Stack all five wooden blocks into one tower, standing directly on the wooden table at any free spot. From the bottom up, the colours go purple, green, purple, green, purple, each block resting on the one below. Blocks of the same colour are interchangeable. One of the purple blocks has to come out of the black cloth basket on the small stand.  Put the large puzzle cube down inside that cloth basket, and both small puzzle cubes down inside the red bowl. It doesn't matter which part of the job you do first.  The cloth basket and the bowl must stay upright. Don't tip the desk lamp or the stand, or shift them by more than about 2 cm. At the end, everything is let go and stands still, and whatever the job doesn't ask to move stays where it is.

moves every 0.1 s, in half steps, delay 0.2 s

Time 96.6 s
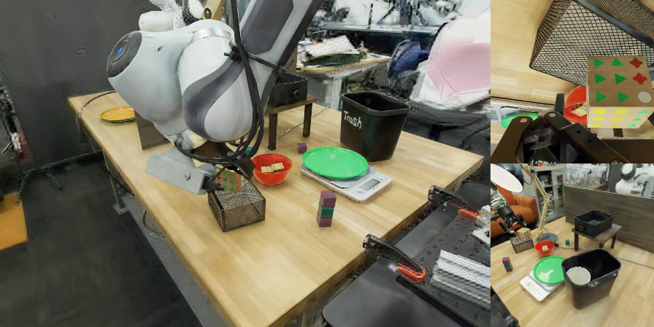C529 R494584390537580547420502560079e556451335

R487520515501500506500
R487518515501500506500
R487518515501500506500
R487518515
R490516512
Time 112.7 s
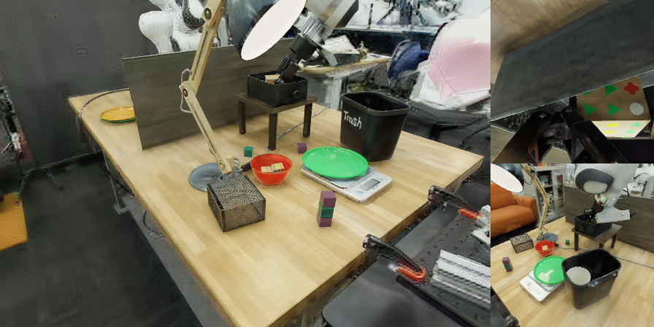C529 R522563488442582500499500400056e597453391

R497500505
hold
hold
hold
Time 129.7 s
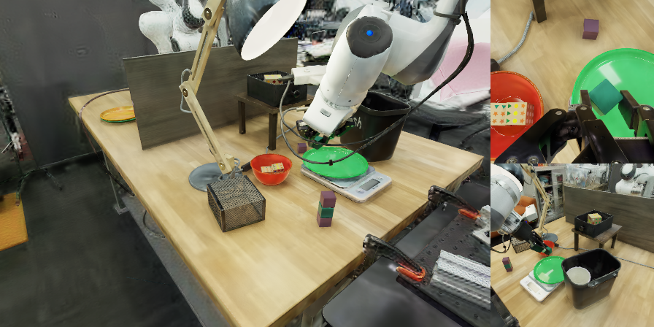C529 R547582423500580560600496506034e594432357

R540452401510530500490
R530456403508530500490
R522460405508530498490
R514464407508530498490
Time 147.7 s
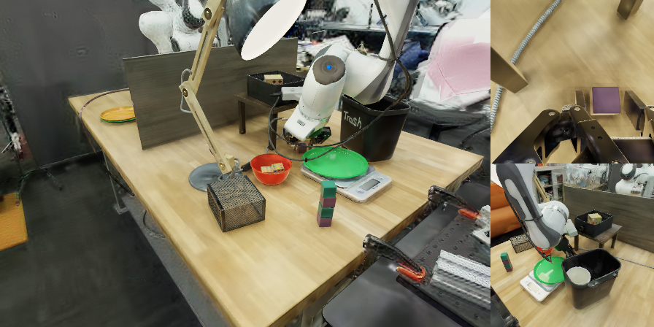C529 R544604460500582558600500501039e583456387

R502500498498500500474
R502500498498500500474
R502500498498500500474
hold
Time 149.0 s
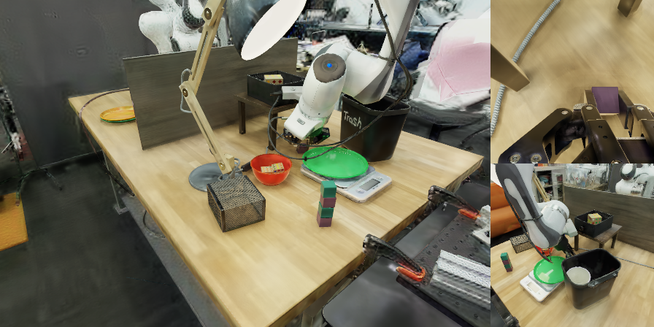C529 R544604459499583556600501500026e584454386

R512386405505494497490
R518380387507494496490
R523392382507494496490
R526408386507496496490
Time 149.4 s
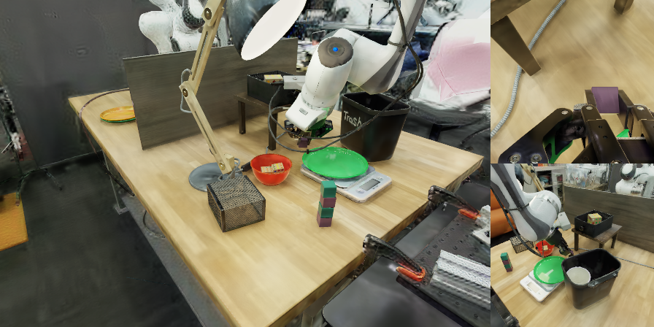C529 R543594451498583556600503500026e587446378

R526422394509498494490
R525434398509498494490
R521442401511498494490
R521446401511498494490
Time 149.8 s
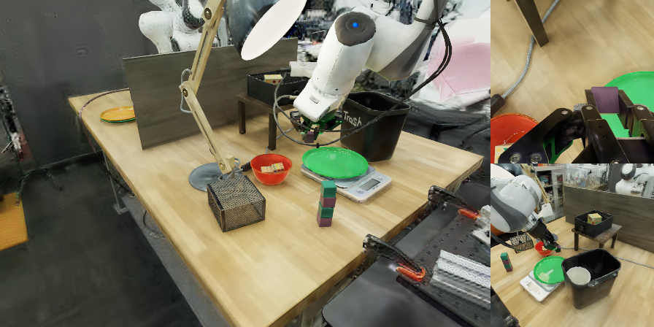C529 R543583435496583556600504502026e592436365

R519450402511498494490
R518452404511498494490
R518454406513498493490
R516458406513498493490
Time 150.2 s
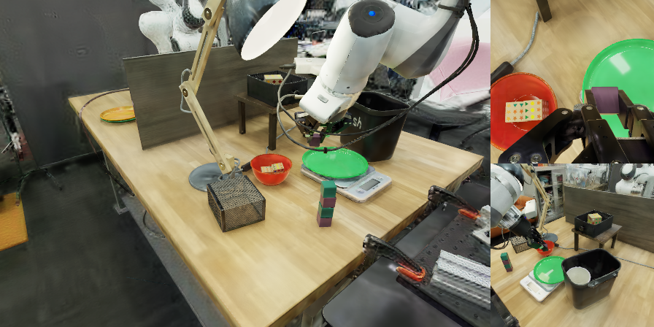C529 R543579420495583555600504502026e596430355

R516460406513496493490
R516462406511496494490
R517464408511498494490
R515466411511498494490
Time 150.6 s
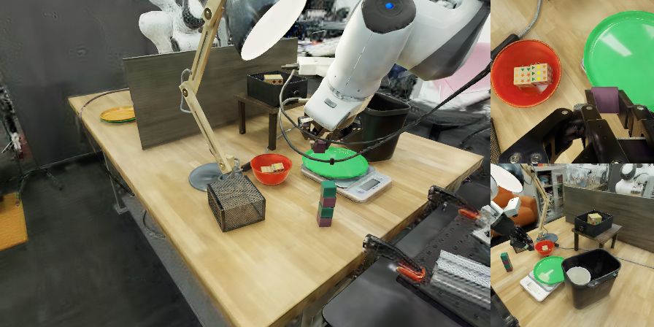C529 R543576405496583555600504502026e600427345

R513468411511498494490
R513472411511496494490
R512476413511496494490
R513478419511496494490
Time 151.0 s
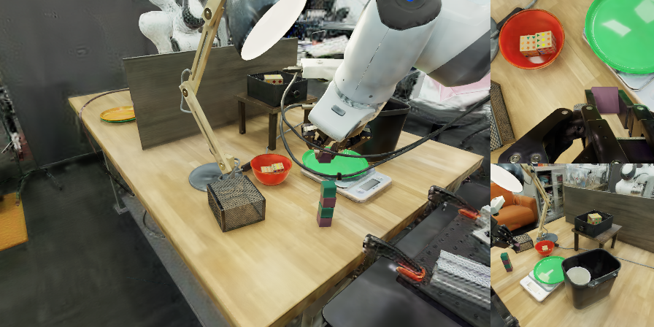C529 R542574389496584555600504501026e605425336

R515478446511498494490
R513480456511498494490
R513482464509498494490
R511486465509496494490
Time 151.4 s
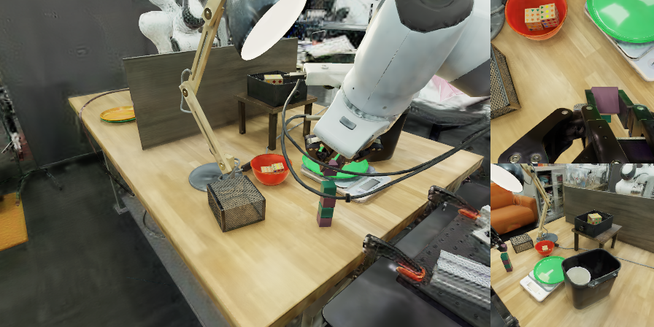C529 R541573376497584555600503502026e608425330

R512486469509496494490
R511486477509496496490
R513486485509498496490
R512488489509498496490
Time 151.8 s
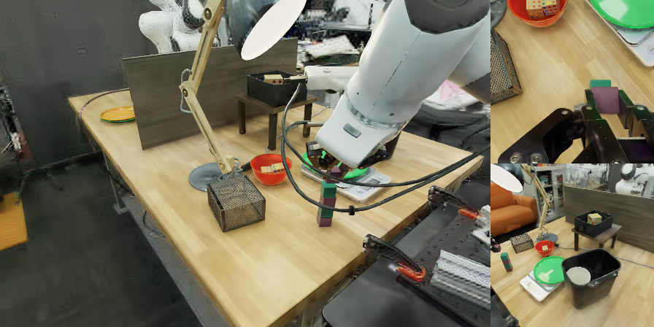C529 R541573370497584554600502502026e609425328

R512488489509498496490
R512490489509498496490
R512490487509498496490
R510490492509498496490
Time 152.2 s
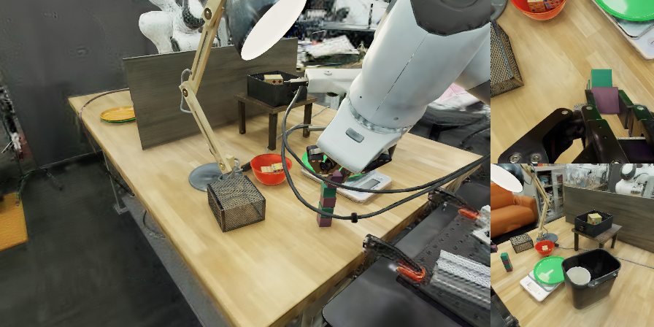C529 R540573367497584554600502502026e609425327

R512490497509498496490
R513490501509500496490
R513490505509500496490
R513490505509500496490
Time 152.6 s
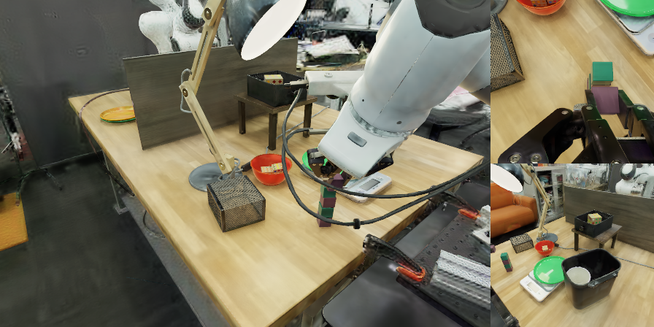C529 R540574365497584554600502502026e609425327

R511490506509498496490
R509490504508498498490
R507492503
R505492503
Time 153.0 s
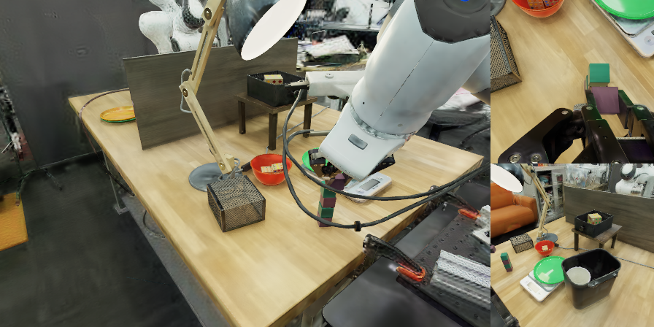C529 R541573365498583556600500502026e610425327

R502494502
hold
hold
hold
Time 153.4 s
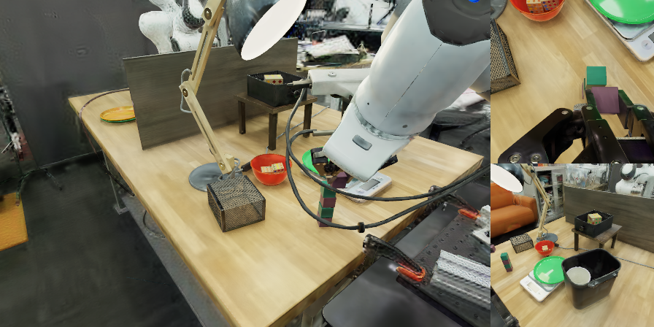C529 R542572365498582558600500503026e611425326

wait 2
R499504504
R498504511
R499504515
R498506521
R497506525
R498506527
R496508529
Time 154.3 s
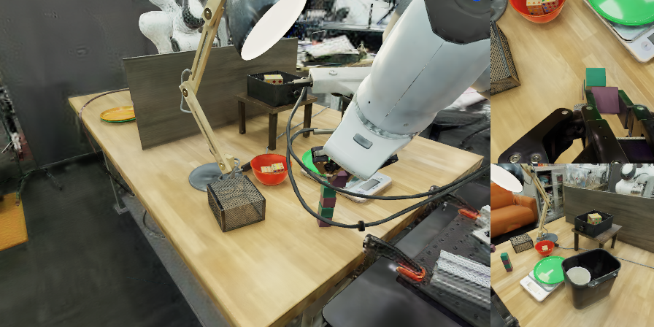C529 R542572366498581558600500503026e612425326

R494510530498502500490
R493512526
R492514526
R489516525
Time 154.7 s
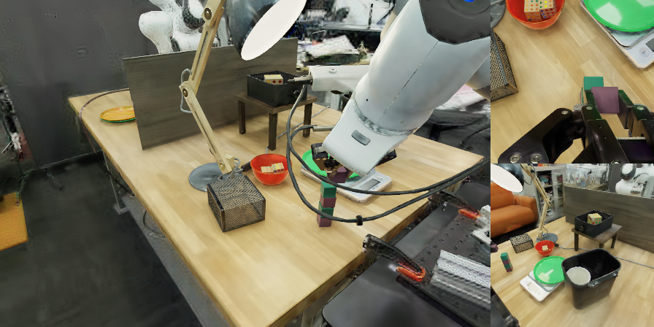C529 R543572369499581559600500502026e611425326

R489516523
R487518523
R485520524
R484522522
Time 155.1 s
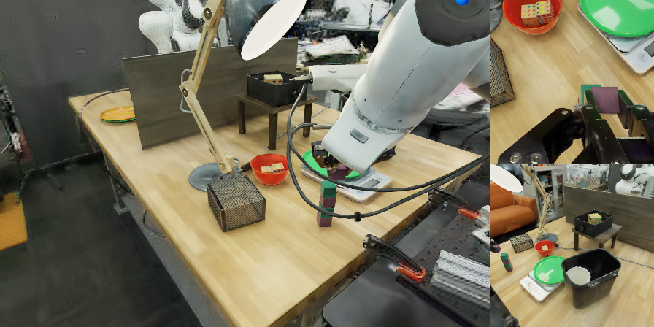C529 R543572371499580559600500502026e611425327

R485526518
R485530514494502501490
R486530509494502501490
R486532509494500499490
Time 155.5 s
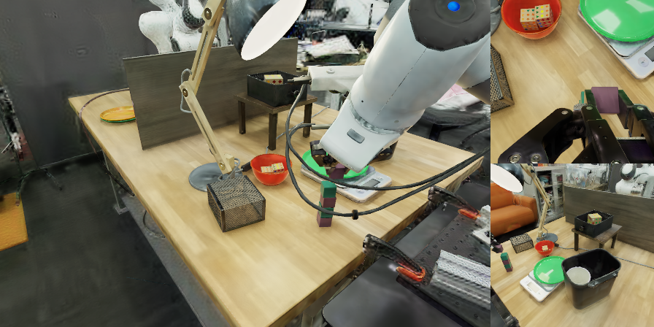C529 R543573373499580560600500501026e609425328

R486532509494500499490
R486532509
R486530509
R488524511
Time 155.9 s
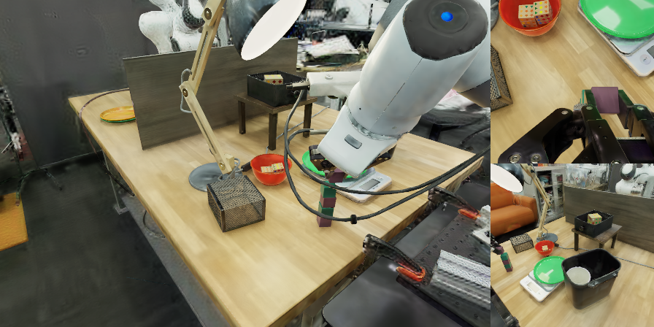C529 R543575373500580559600500501026e606425330

R488520511
R488516511
R488514513
R488514513
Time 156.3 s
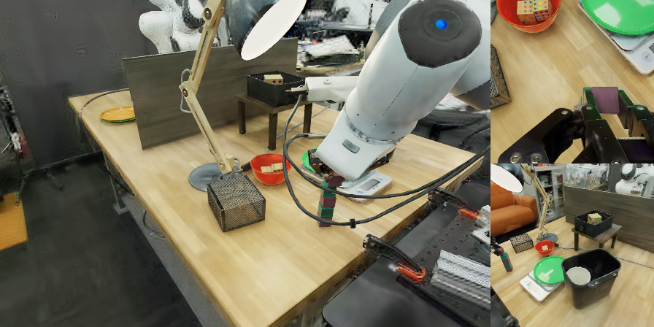C529 R543577373500581559600499501026e603425332

R492514510
R493512504
R495508497
R495504495
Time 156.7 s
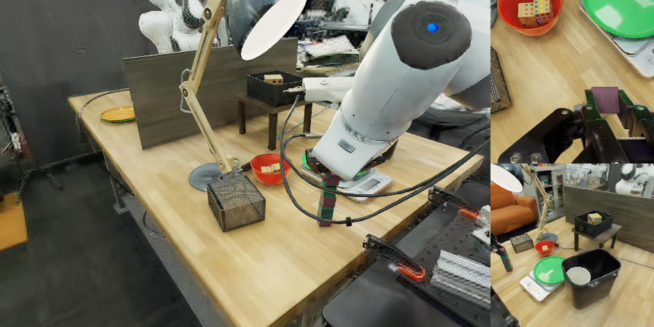C529 R542578375500581559600499501026e602426333

R499500494
R503502493
R503502495
R503502495
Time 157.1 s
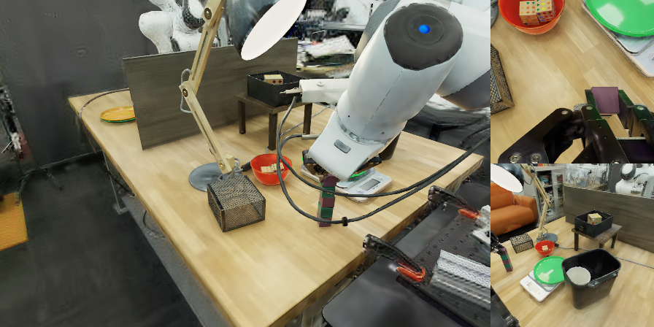C529 R541578375500581558600500501026e600426335

R503502495
R500500500
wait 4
R500500500500500500534
R500500500500500500534
R500500500500500500533
R500498502502500500524
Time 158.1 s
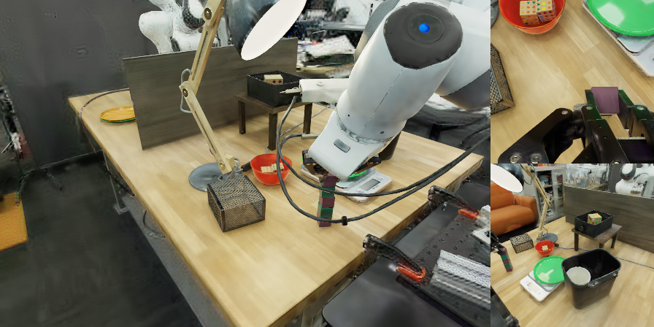C529 R541578375500582558600500501030e600426335

R501496504502500500515
R501496504502500500506
R501496504
R501496504
